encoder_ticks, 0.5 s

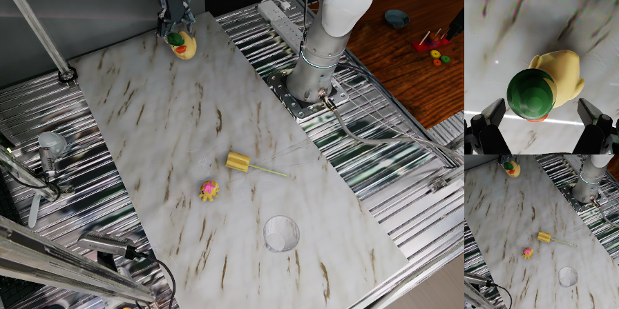R joints -25 -18 -9 127 5 54 45, 349 -363 92, 0 0 -100, -99 -13 0, 88. Camera 613 510 896, -24 -39 -89, -88 47 3
1765,1843,1947,3491,2107,2667,2555,88

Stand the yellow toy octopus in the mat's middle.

1883,1933,1999,3577,2067,2667,2751,76
